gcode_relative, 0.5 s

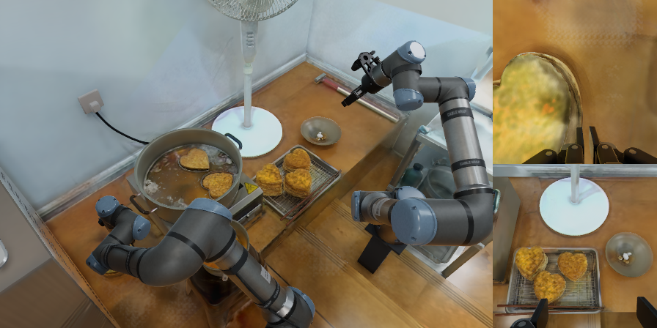R 373 -429 548, 49 -2 -87, 0 -100 3, 87. L 702 446 83, -1 0 -100, 4 -100 0, 10. Camera -78 540 1390, 45 -44 -78, -69 -72 0

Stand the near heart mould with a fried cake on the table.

T2 G91 G1 X0.3 Y0.4 Z93.6 A0.0 B-0.1 C12.5 S10.7
